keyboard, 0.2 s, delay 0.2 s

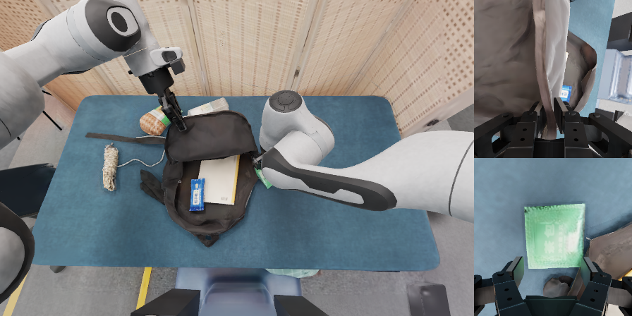R 106 683 287, 2 100 -1, -82 1 -57, 60. L -168 510 334, 31 82 -49, 19 -55 -81, 11. Camera 764, -1 91 40, 100 1 0

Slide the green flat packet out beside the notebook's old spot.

R> w1 L> x10
